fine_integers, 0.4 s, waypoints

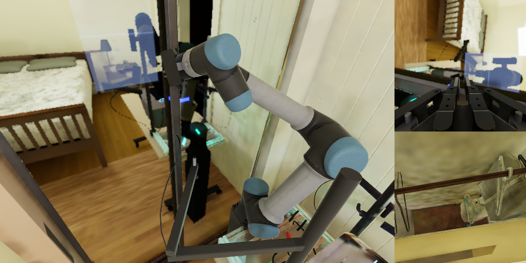R 194 336 836, 88 27 -39, 38 12 92, 10. Camera -454 484 1039, 77 -30 -56, -37 -93 0
19366,33565,83632,12992,17564,11591,1002

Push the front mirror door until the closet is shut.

14638,35238,80257,13640,19454,10973,7883
